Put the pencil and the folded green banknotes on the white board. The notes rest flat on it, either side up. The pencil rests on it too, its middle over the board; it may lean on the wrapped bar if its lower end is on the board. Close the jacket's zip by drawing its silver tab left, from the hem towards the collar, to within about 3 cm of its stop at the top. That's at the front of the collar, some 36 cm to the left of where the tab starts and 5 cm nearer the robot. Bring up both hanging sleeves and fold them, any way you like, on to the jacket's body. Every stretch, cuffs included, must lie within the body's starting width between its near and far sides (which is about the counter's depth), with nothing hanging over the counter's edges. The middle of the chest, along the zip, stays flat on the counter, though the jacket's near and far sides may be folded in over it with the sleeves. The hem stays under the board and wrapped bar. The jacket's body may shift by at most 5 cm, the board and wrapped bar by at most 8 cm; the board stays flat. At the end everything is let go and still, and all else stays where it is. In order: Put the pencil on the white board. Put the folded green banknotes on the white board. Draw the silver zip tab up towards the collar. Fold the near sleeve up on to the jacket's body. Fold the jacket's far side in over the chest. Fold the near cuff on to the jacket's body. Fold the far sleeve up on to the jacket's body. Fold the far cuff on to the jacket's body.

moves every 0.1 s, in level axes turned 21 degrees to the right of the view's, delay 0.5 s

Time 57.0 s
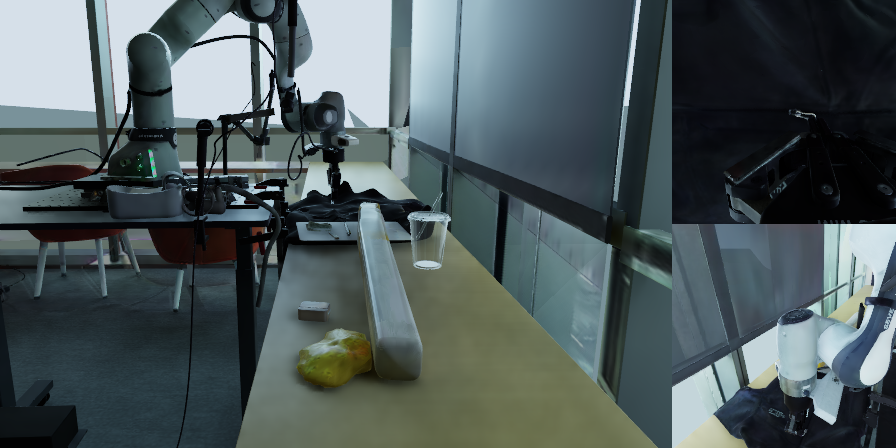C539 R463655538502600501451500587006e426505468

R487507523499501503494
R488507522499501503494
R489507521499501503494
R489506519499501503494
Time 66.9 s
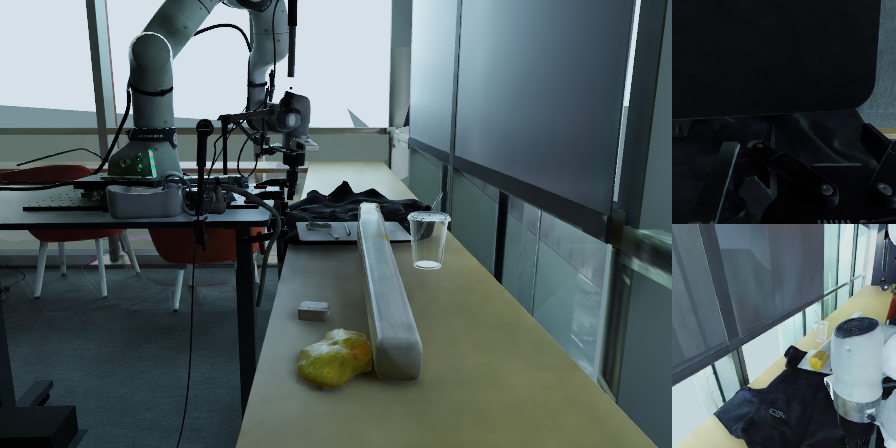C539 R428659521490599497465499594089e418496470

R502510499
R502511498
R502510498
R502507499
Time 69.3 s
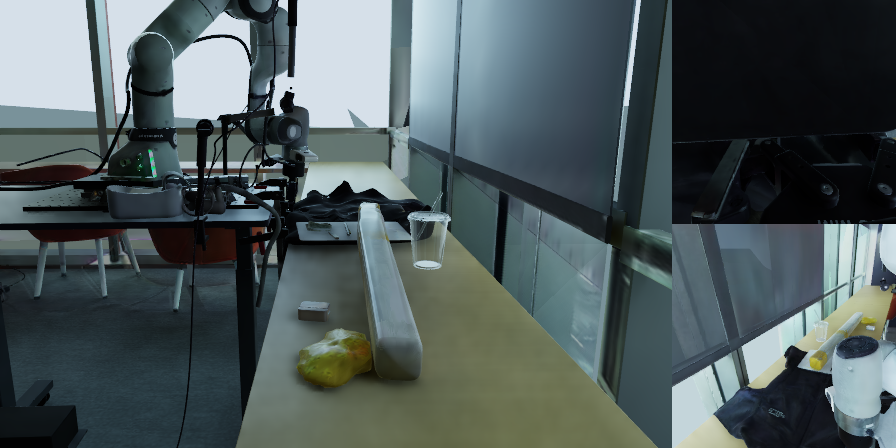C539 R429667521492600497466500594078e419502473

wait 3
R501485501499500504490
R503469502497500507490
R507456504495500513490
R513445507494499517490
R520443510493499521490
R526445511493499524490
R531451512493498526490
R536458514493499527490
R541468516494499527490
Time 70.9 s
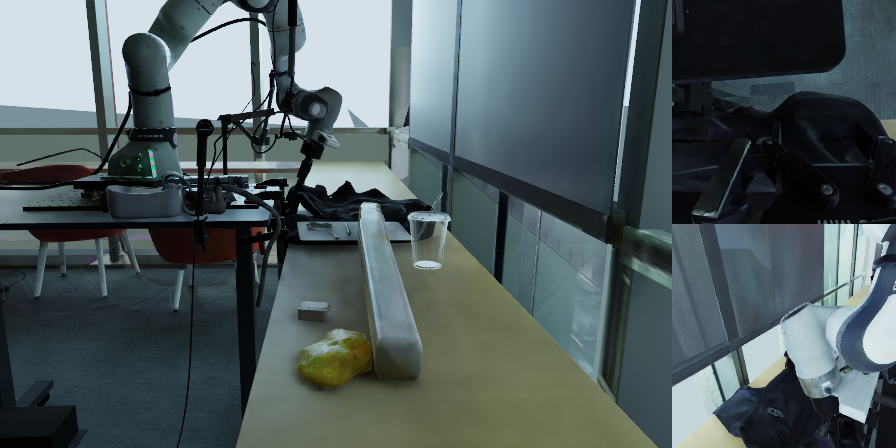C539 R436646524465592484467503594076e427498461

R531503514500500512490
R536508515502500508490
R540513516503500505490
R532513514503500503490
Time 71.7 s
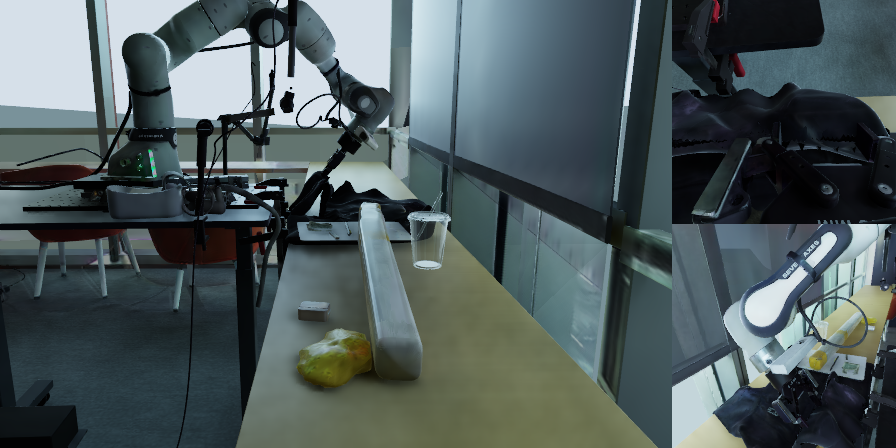C539 R455637531441577475466504594075e436519465

R519520509507498495490
R517520508507498495490
R515520507507498495490
R512518506506498496490
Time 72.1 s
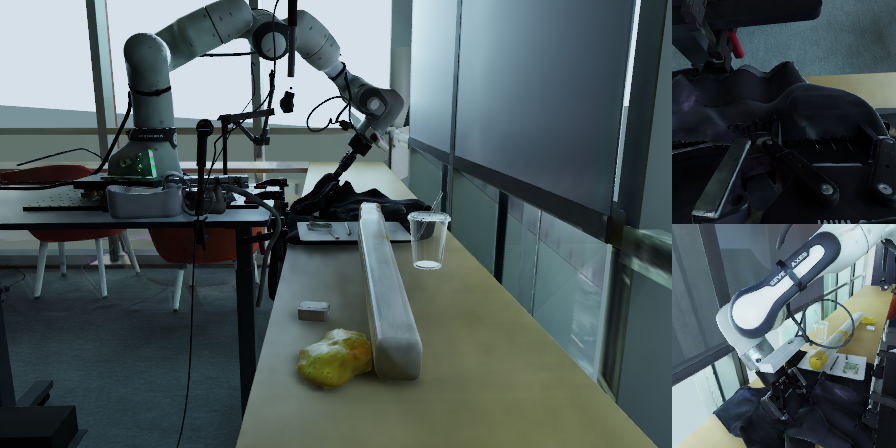C539 R464639534444579476467504594076e436527468

R510517505506498497490
R508516504506498497490
R507515504506498497490
R507514504506498498490
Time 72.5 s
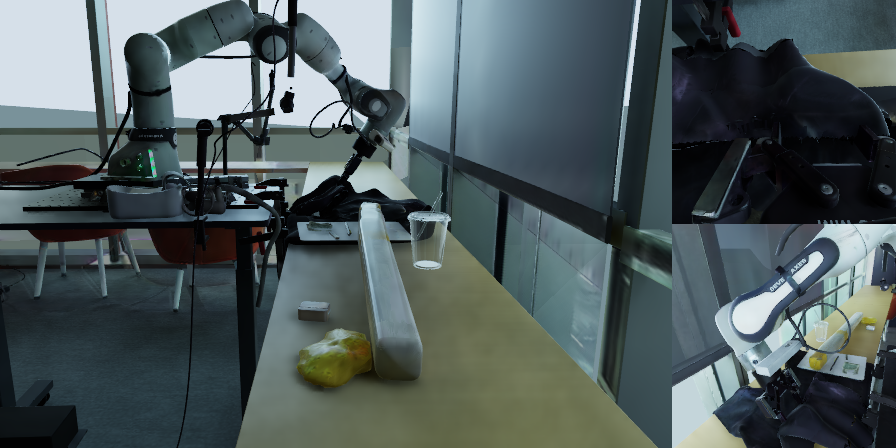C539 R470643536450584479467504594076e436529469

R504511503505498499490
R502509502505498500490
R501507502504498501490
R501506501504498501490
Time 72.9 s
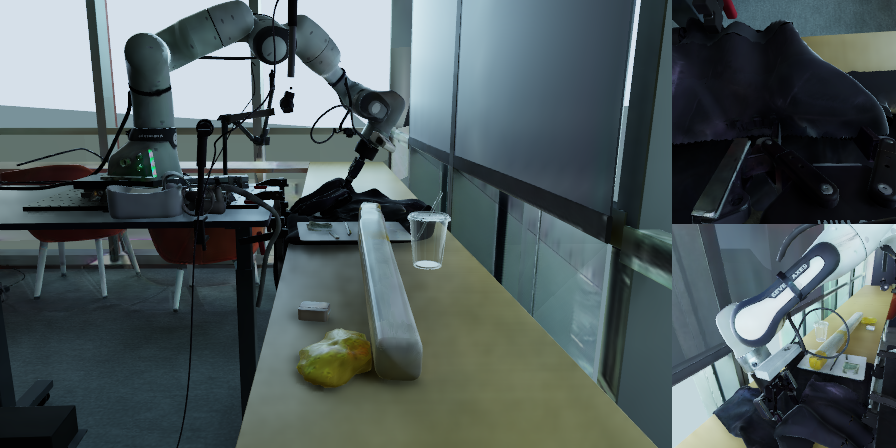C539 R472646537454587480467504594076e436530469

R500506501504498501490
R500506501504498501490
R500505501504498502490
R499505501504499502490
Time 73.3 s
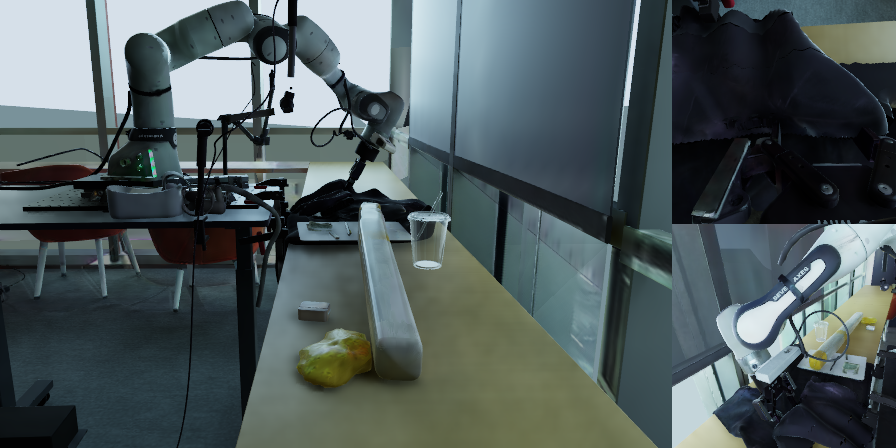C539 R474648538457588481467504594077e436530470

R499505501503499501490
R499505501503499501490
R500500502503499501514
R501495502503499501512
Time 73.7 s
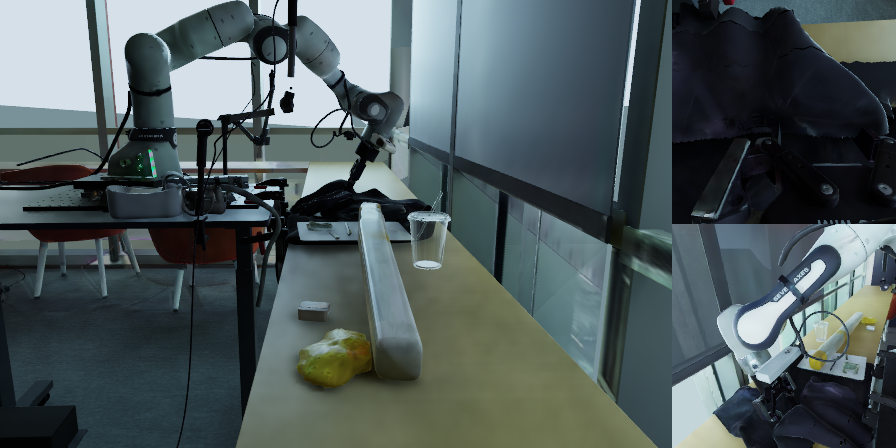C539 R474648538457588481466504594077e436530470

R508478504503499501512
R514460506503500502507
R525458507504500495500
R532461506506500489500
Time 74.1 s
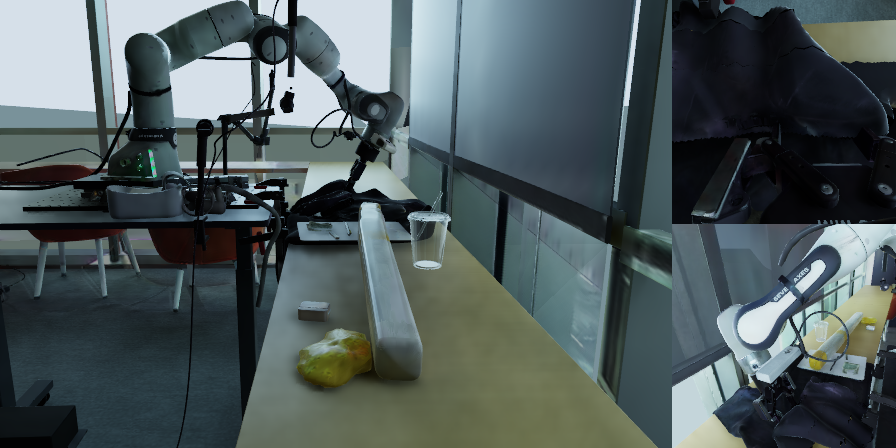C539 R474648538457588481466503594076e436530470

R537473505507500484500
R539483500507499481500
R538490497506499480500
R538493495506499479500
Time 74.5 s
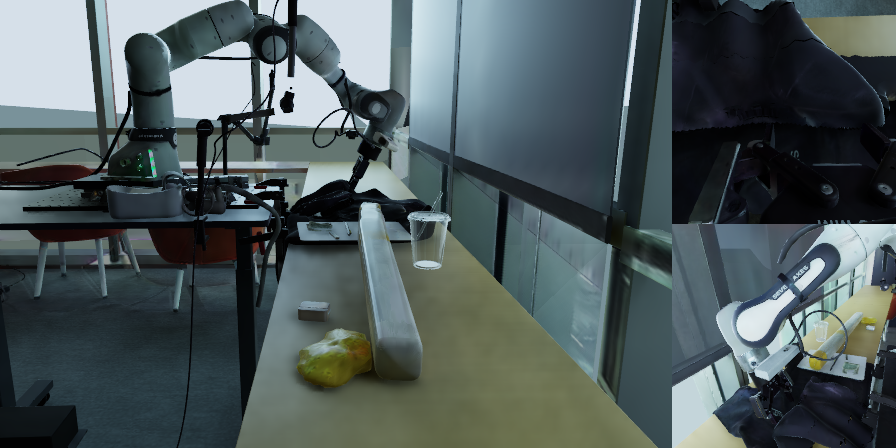C539 R477646539459590483465502594088e436529469

R538492496506500479500
R537491496506501479500
R538492497506502479500
R539494498506502479500
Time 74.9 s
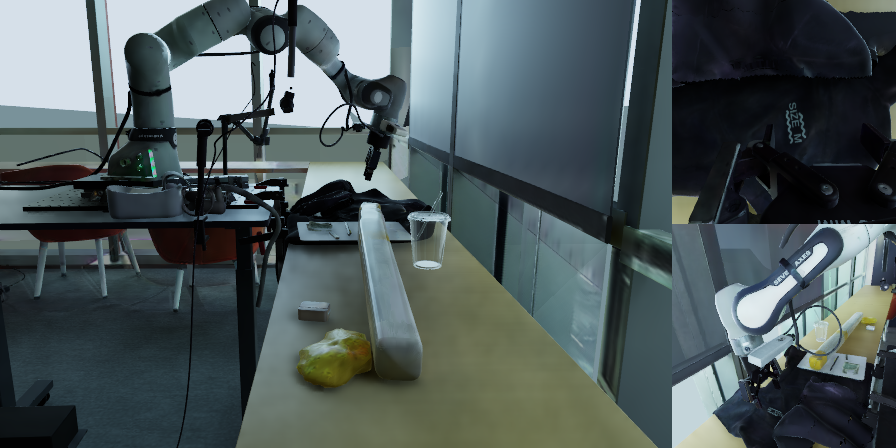C539 R491641543476597492466499594088e436523468

R538499499505502480500
R534502500505502482500
R530504501504502485500
R519503502503502491500
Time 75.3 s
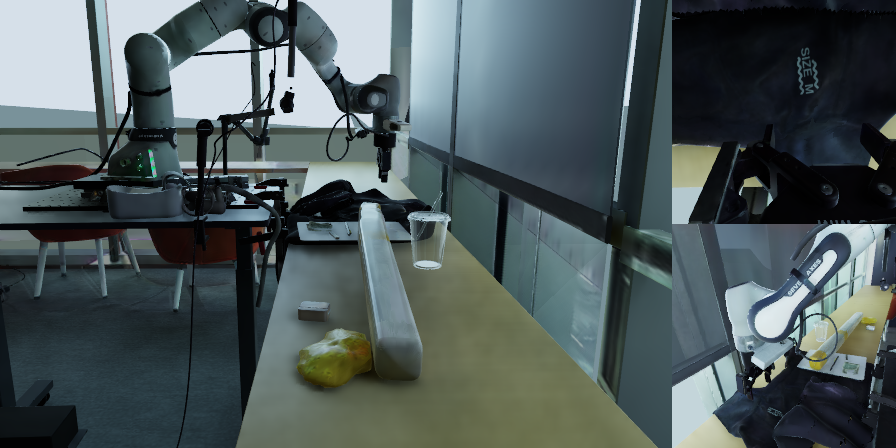C539 R506642545499600501464498593088e435520467

R516504502502502493500
R516503503502503493500
R517503503502503493500
R517503504502503494500
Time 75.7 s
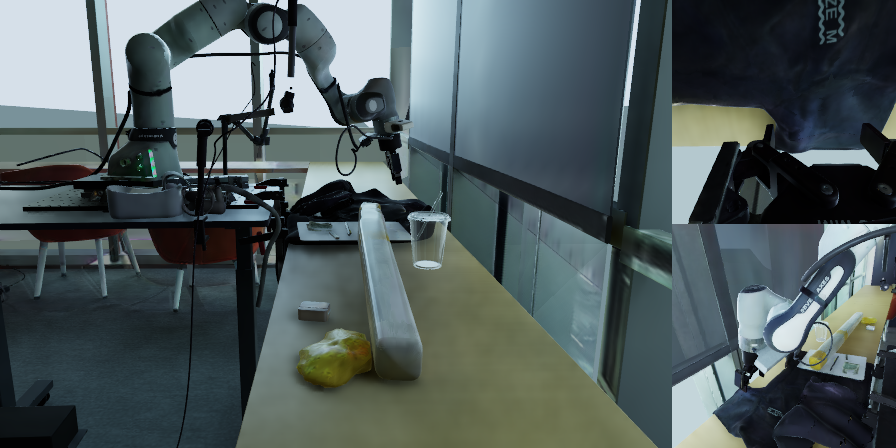C539 R520643545523597509463500593088e435520467

R515503504501502495500
R515502504501502495500
R515502504501503495500
R515502504501503496500
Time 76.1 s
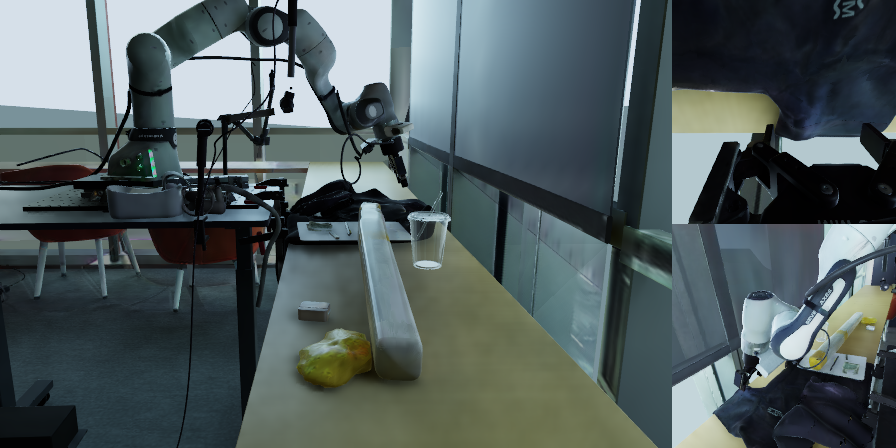C539 R523645545529595512463500593088e435522469

R514503505501503496500
R512501504501502497500
R509500503501502498500
R507499503
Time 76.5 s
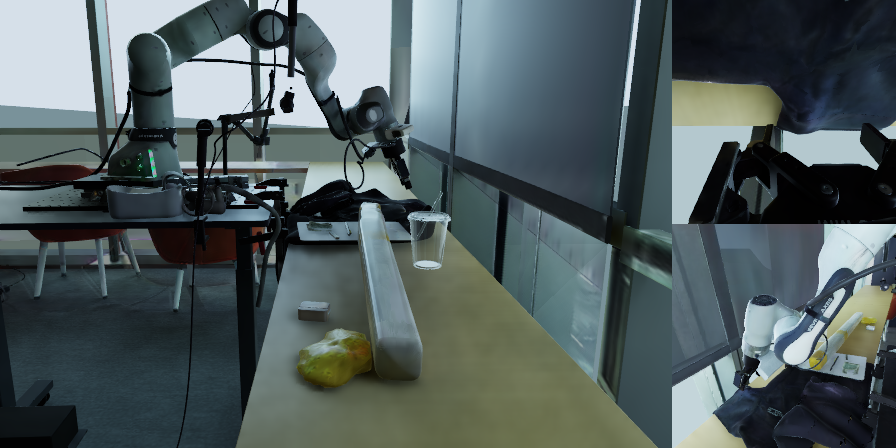C539 R526646545534593513463500593088e434524470

R506498502
R506498502
R505499502
R504499501
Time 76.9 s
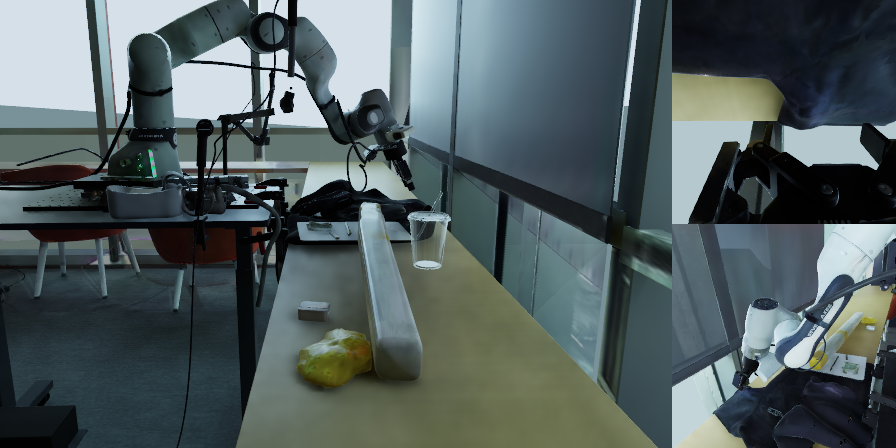C539 R529647546537592514463500593088e434526471

R503500500
hold
hold
hold
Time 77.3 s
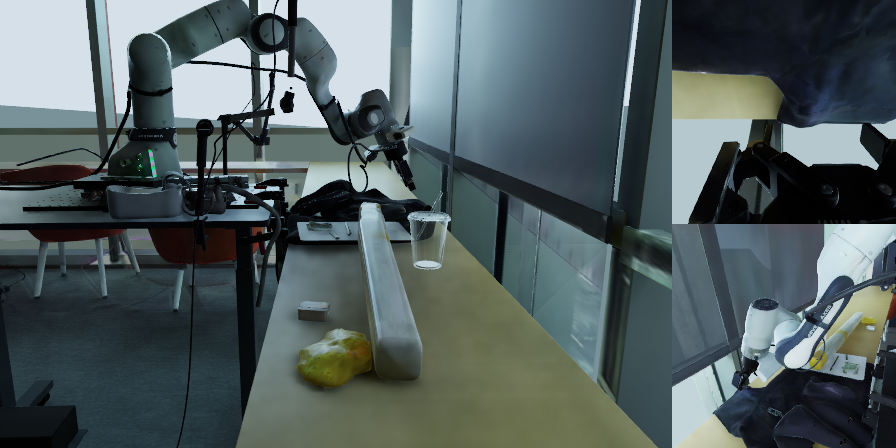C539 R530647547538591515463500593088e434527471

hold
hold
hold
hold
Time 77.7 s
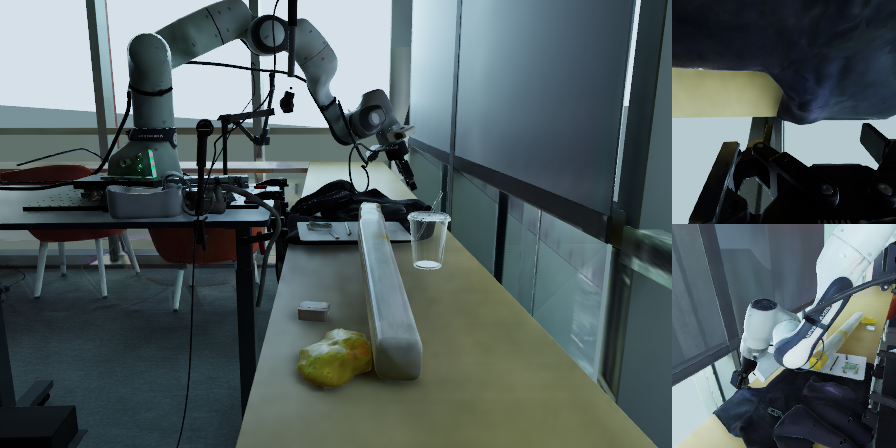C539 R531647547538591515465500594088e435528471

hold
R509510503501500499492
R520520506501500497492
R524524507502500496494
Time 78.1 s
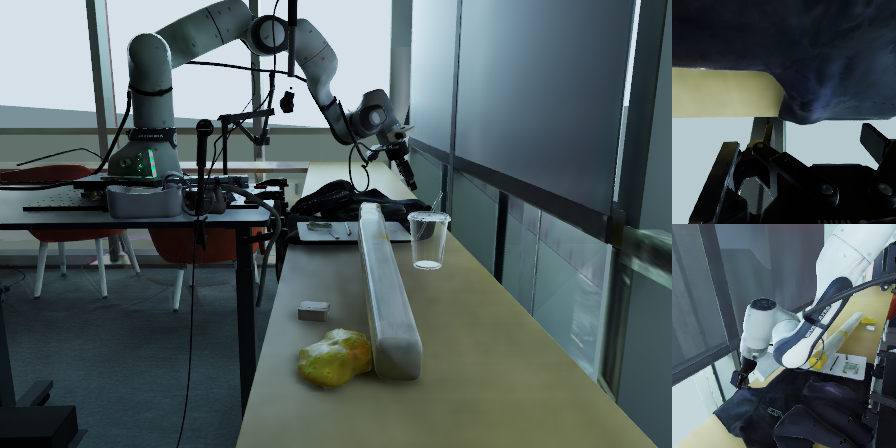C539 R531647547538591514465500594088e435529471

R527530507502500496500
R526529507502500496500
R522524507502499497500
R519521507
R516517506
R513515505
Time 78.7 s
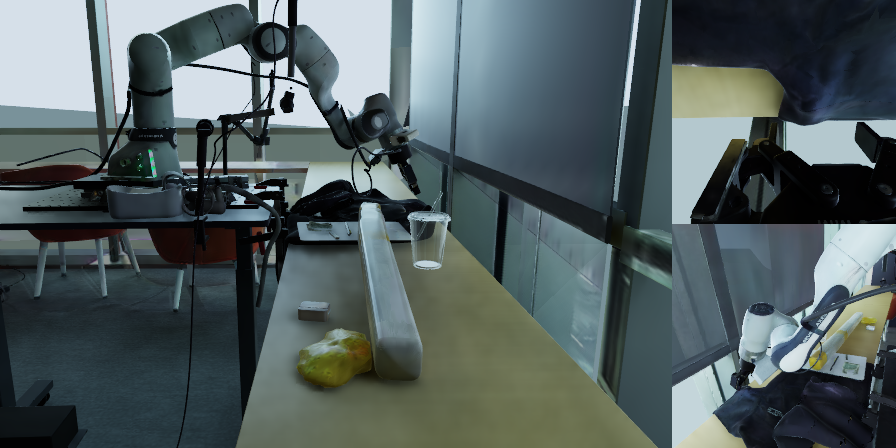C539 R534651548540591514466501594080e435534471

R509511504
R508510504
R507509503
R507509503
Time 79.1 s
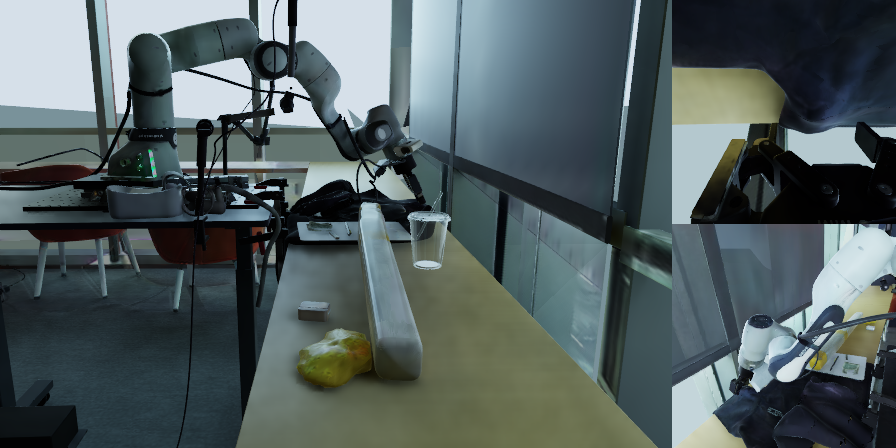C539 R538658549542590514466501594080e436546472

R506510503
R506510503
R505508502
R505505502
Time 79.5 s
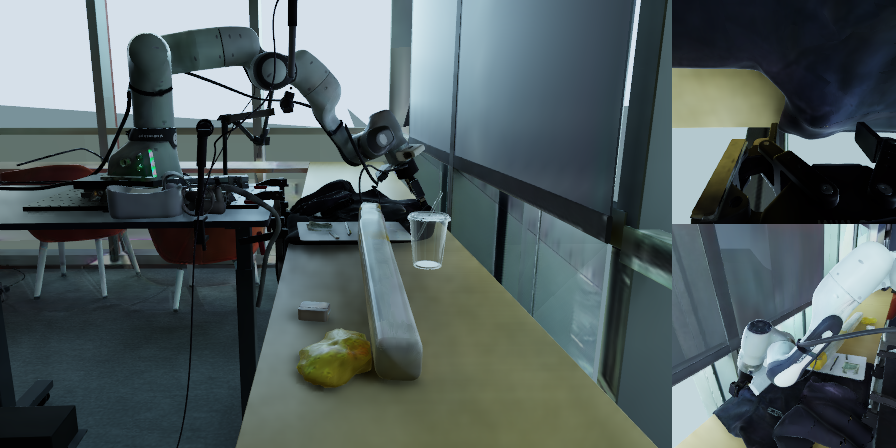C539 R540662549543589514466502594080e435553471

R504503501
R503501501
R502501501
hold
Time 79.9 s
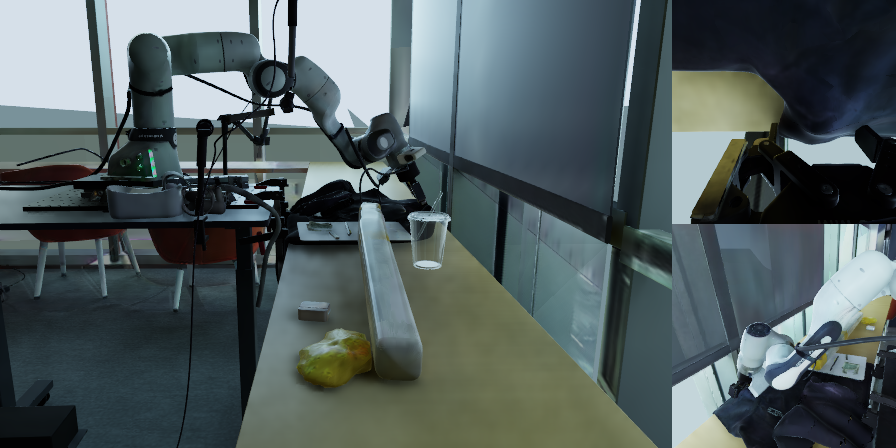C539 R541664550543589514466502594080e435558471

hold
hold
hold
hold
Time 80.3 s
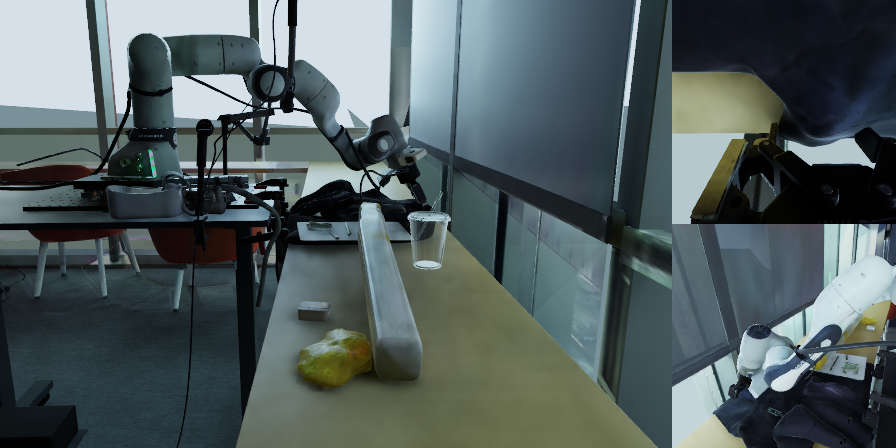C539 R542665550543589514466501594080e434561471

hold
R500500500499500500460
R500500500499500500460
R500500500499501500460
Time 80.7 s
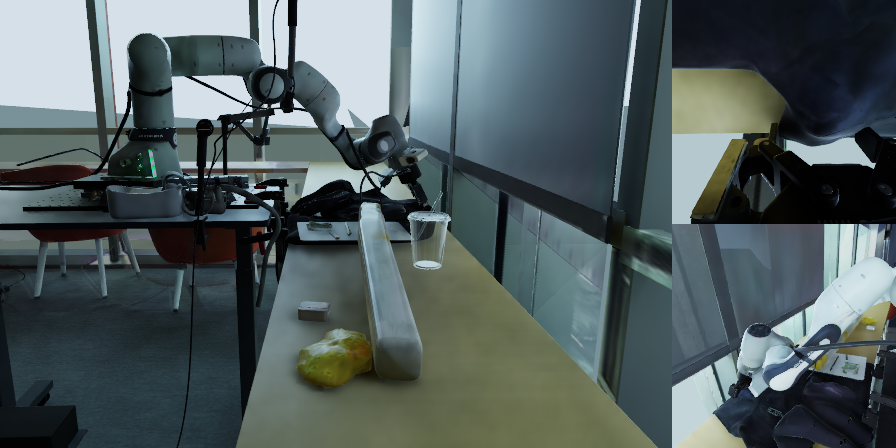C539 R542665550542589516465500594080e434562470

R498502500500500500460
R498502500500500499460
R498503500500500499460
R498503500500500499460
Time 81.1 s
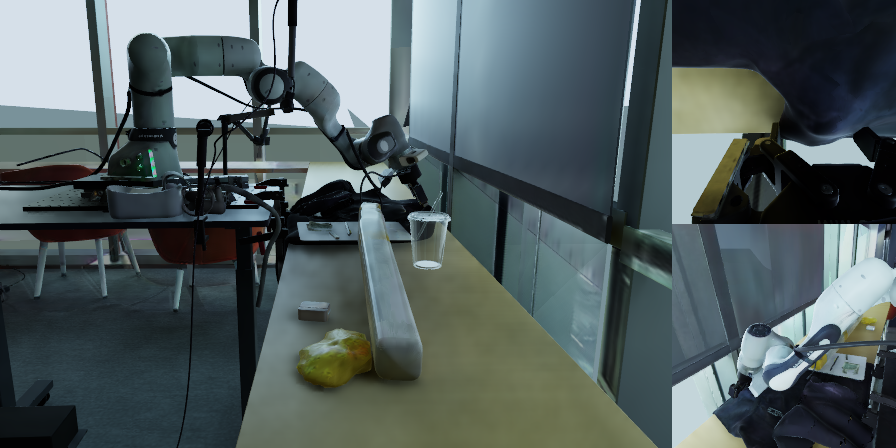C539 R543665550542589516465500594074e434562470

R498503500
R498503500
R498503500
R498503500
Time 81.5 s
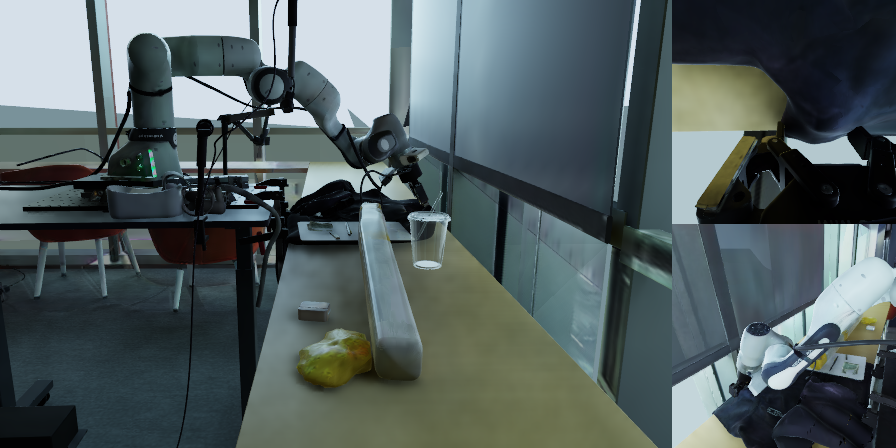C539 R543665550542589515465500594068e434562470

R498503500
R498503500
R498503500
R498503500
R498503500
R498503500
R498503500
R498503500
R495487501
R493472501501500498490
R488458499501500496490
R483445497501500495490
R475439494501500495490
R468438490502501496490
R460441485502501497490
R453445481502501497490
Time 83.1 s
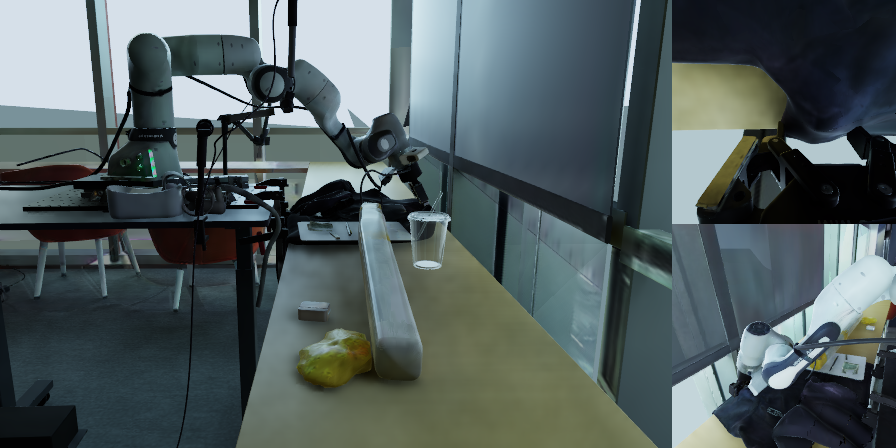C539 R543662550543589516465500594067e435556471

R446452478
R441458475
R449469476
R446476474501502502490
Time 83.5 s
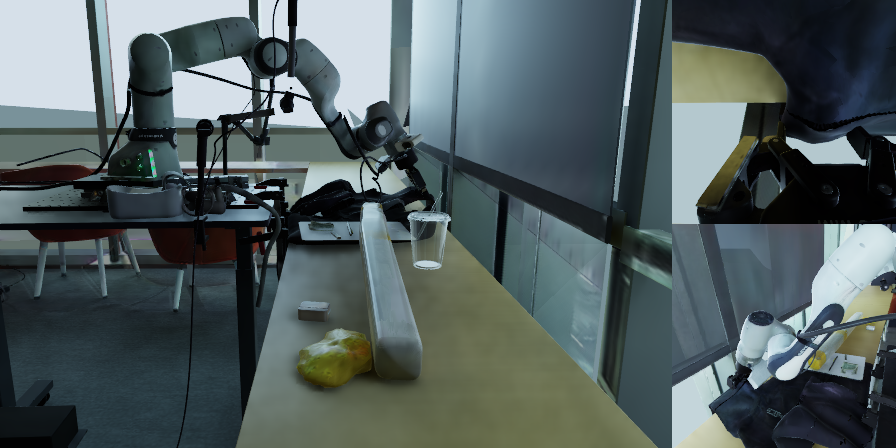C539 R540651551547586517464501593066e434541473

R443481472501502502490
R450487475501502502490
R444493473500503505490
R439499471500503507490
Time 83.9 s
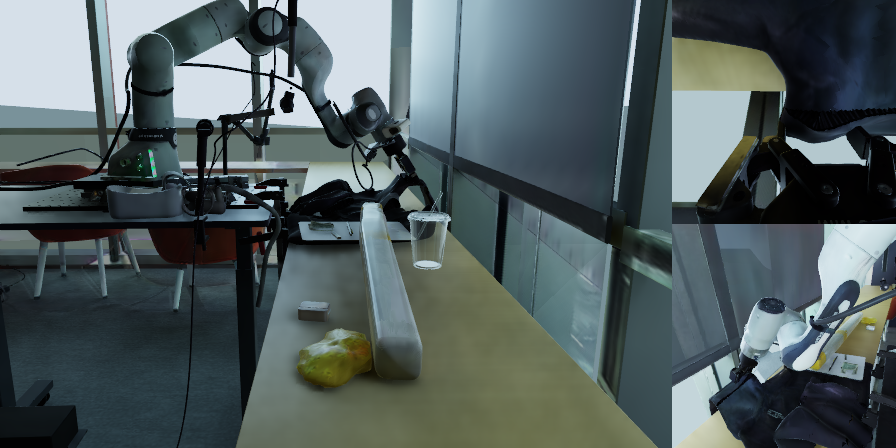C539 R531639549551584518464502593066e428523477

R447502474500502507490
R442507472500502508490
R439510471499502509490
R446510474500502508490
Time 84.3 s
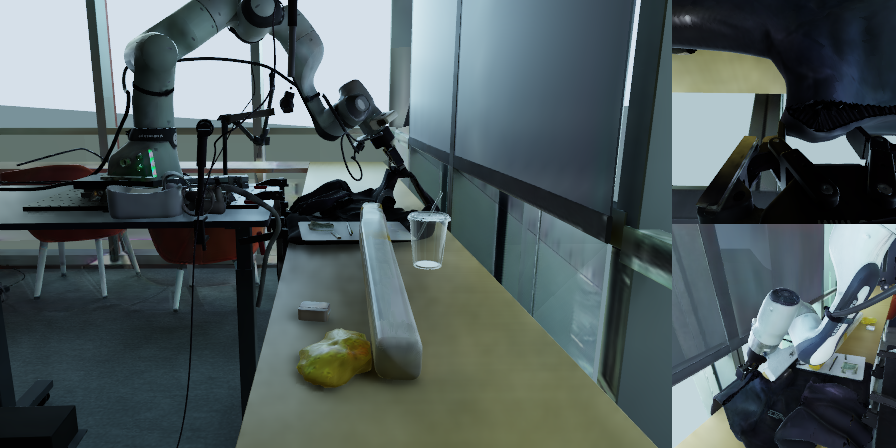C539 R523633546552583518463503593066e421513479

R447513475498502512490
R450515476497502515490
R451518477496502518490
R458516480497502515490
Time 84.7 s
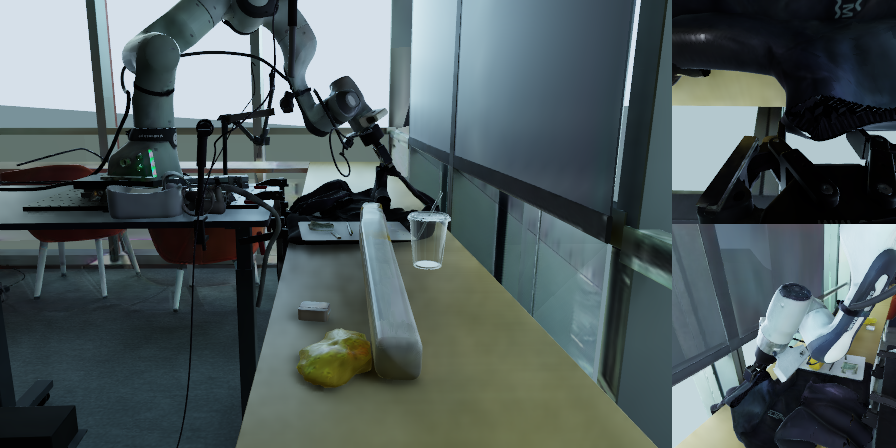C539 R514633542549586517464502593066e417506479

R463517482497502513490
R467517484497502512490
R470516485498502511490
R471517485497503511490
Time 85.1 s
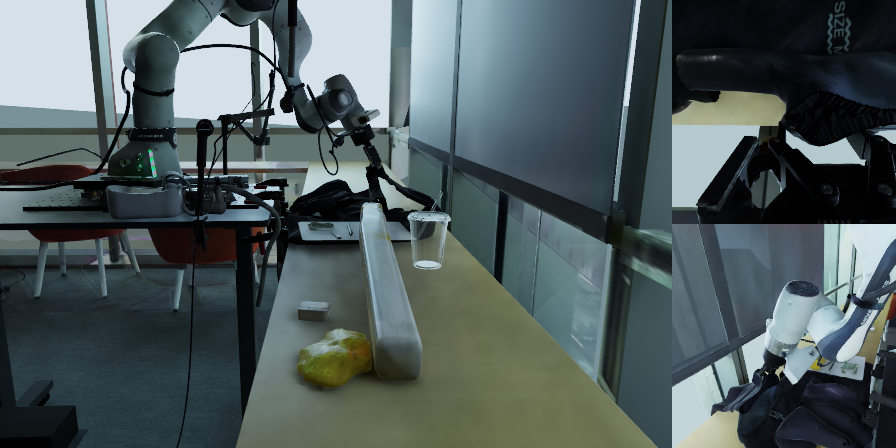C539 R505634538542590514464502593066e416501476

R472518486497503510490
R473518486497503510490
R475518487498503509490
R479517488499502508490
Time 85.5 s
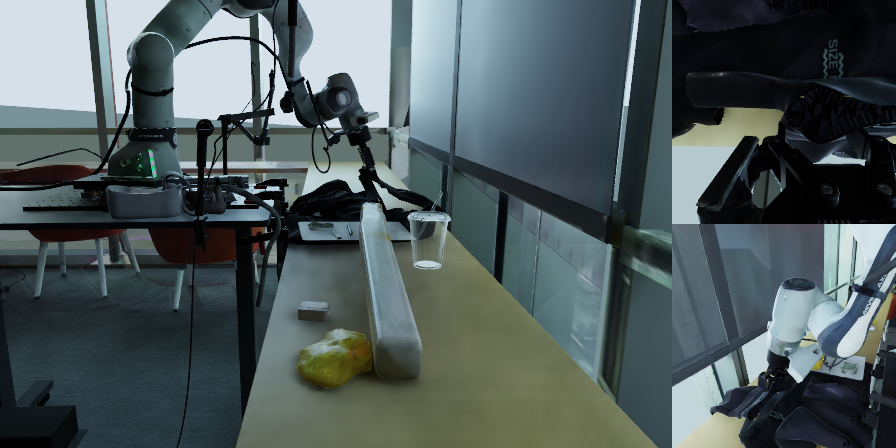C539 R499637536531594511463501593066e421499470

R484513491500502505460
R489511492500502504460
R492509494501502502460
R493507494
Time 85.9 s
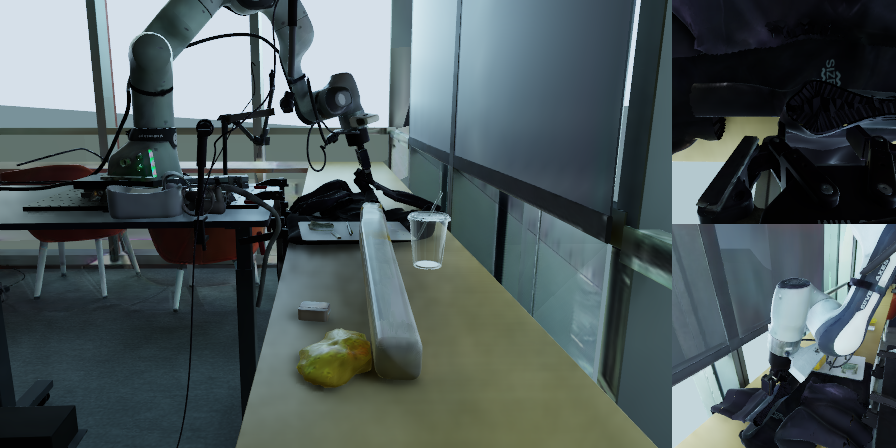C539 R494639534524597507464502593064e422499467

R494507494
R494506494
R495506494
R495506495
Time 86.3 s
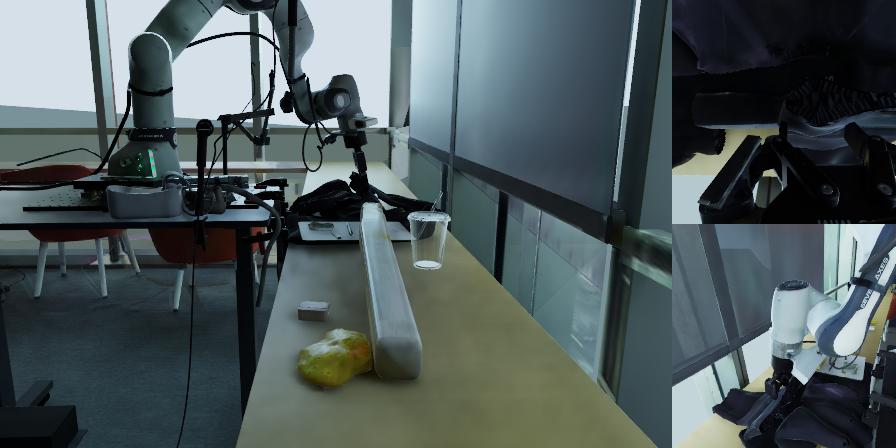C539 R492640533521598506464502593062e423499466

R495506495
R495506495
R495502495501502501520
R496499496501502501521
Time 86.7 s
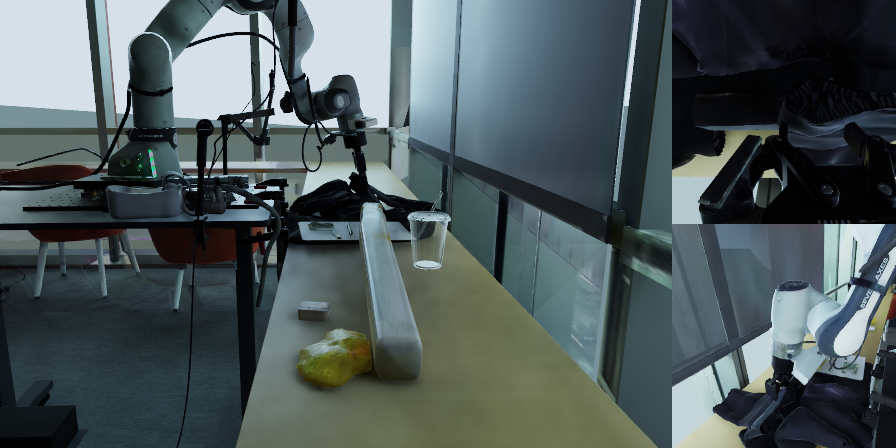C539 R491641533520598506464502593062e423499466

R495480495501502501521
R495461494501502501514
R482455488500502503505
R469455480498501504500
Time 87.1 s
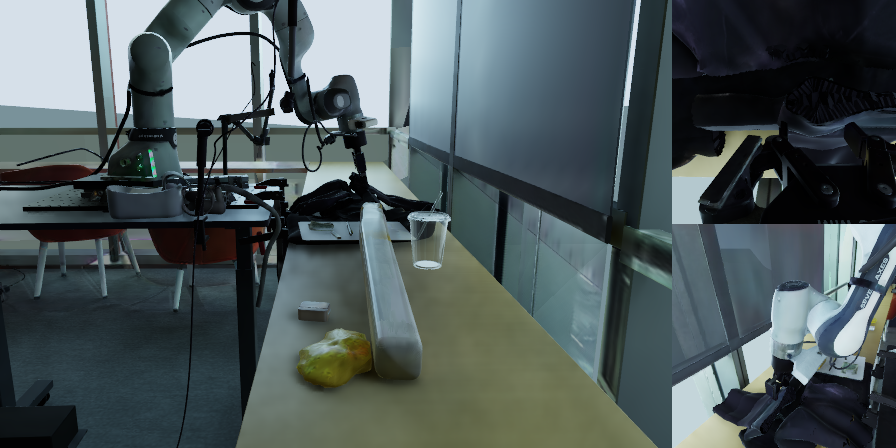C539 R491641533520598506464502593061e423499466

R465466476497501504500
R455479471497501505500
R449489468497501506500
R443495466496501507500
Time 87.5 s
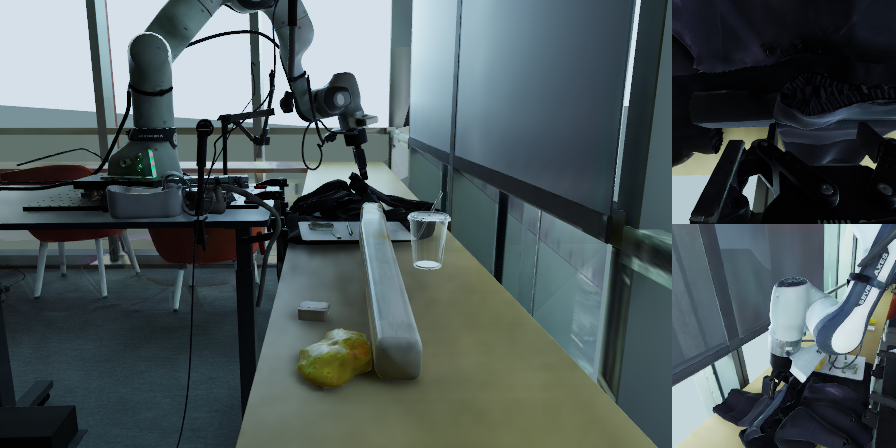C539 R492637535520598508464500593082e423497465

R454495469497501505500
R455496469497501505500
R454497469497501505500
R449500467497502506500
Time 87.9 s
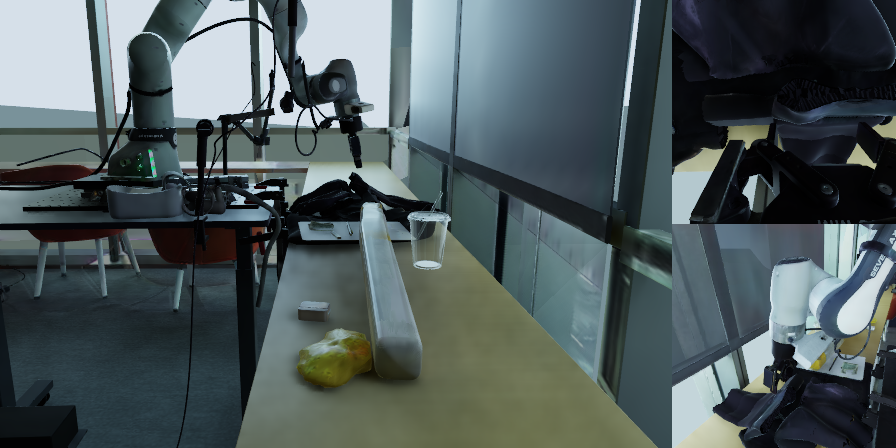C539 R485629533516598507465499593082e419490461

R448506467497501505500
R449511467497501504500
R453514469498502503500
R463510475499503502500
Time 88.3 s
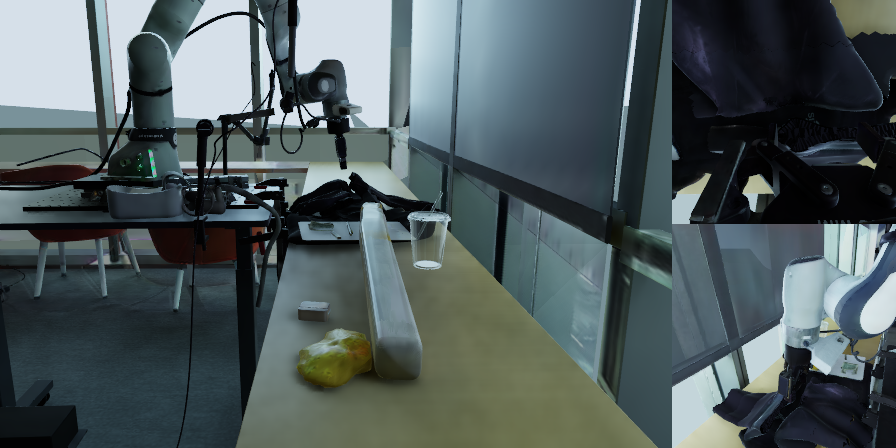C539 R473630529510599504464499593082e416486460

R468508478500503501500
R473507481500503500500
R475507482500503500500
R477507483500504500500
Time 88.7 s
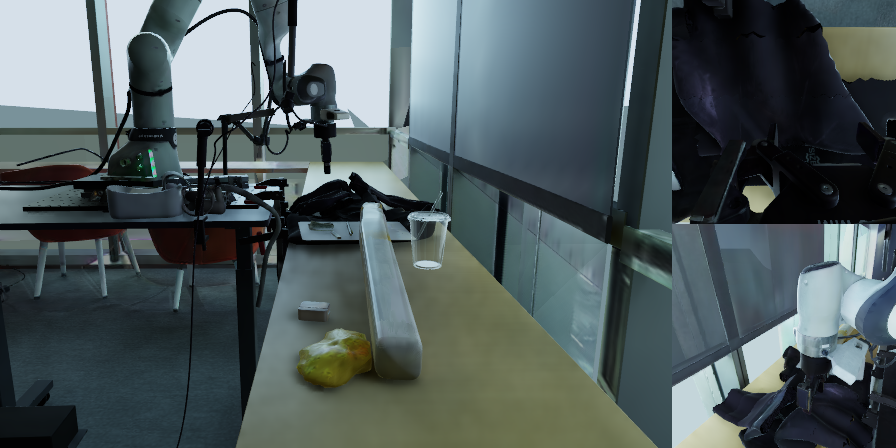C539 R460635524504600501463500593082e414484459

R480506484500504499500
R484505485500503499500
R485505486500503499500
R486504487500503499500
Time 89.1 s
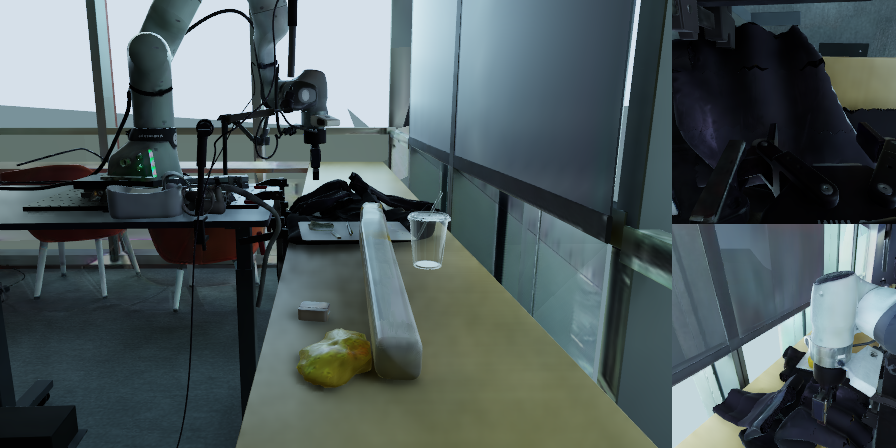C539 R452639520501600500462500593082e414484460

R487504487500503499500
R487504487500503499500
R489503488500503499500
R491501488500503498500
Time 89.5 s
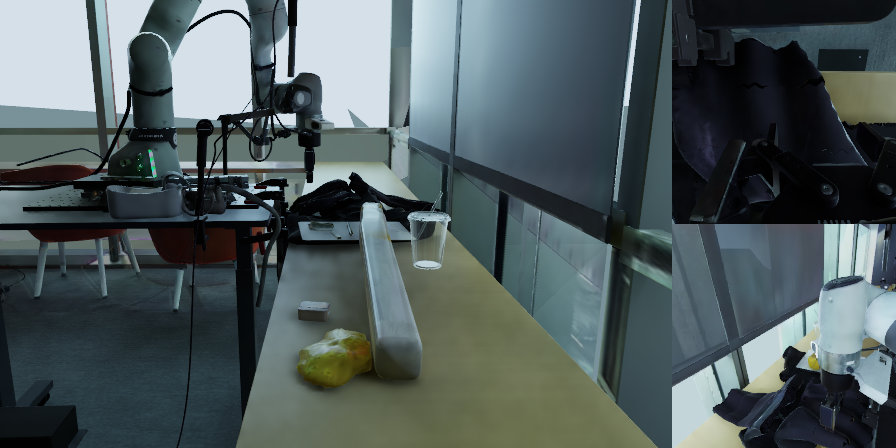C539 R448641519499600500463500593082e413485460

R493500489500503498500
R494499489500503498500
R494499490501503498500
R494499489501503498500
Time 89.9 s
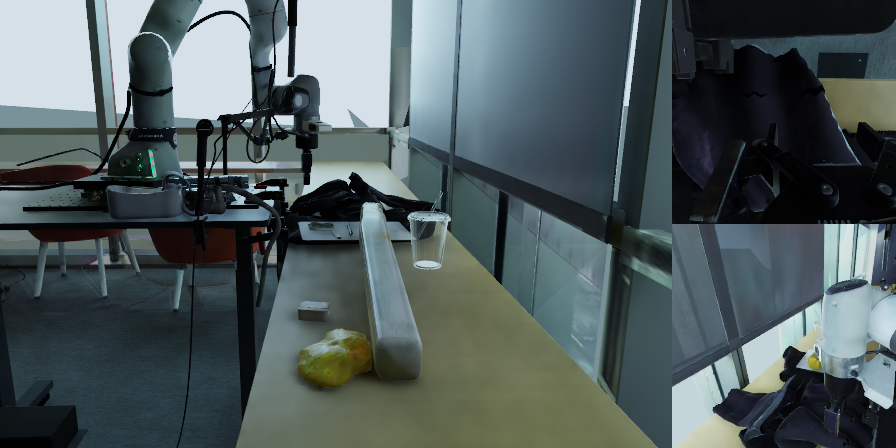C539 R445643518499600499463500593082e413485461

R495498490
R496496492
R498494496
R500493498
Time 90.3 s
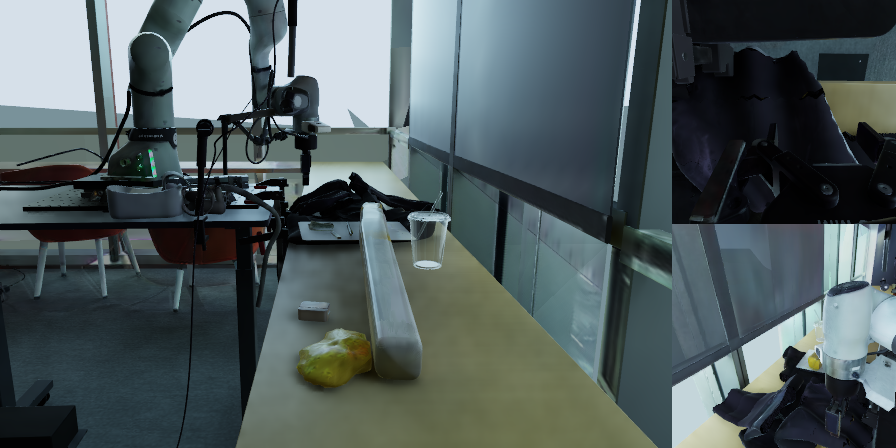C539 R445644518499600499463500593082e413485461

R501495500
R501497500
hold
hold
